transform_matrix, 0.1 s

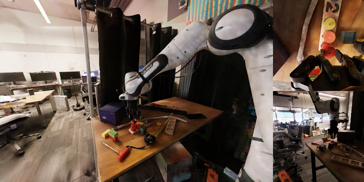R 589 89 86, -3 1 -100, -100 1 3, 36. Camera 135 471 457, 71 -66 -24, -69 -72 -3
matrix: -0.013 -0.999 -0.032 0.589 -1.000 0.013 0.007 0.089 -0.007 0.032 -0.999 0.086; gripper: 0.036

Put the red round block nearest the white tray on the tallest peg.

matrix: -0.020 -1.000 -0.001 0.587 -1.000 0.020 0.002 0.092 -0.002 0.001 -1.000 0.081; gripper: 0.000
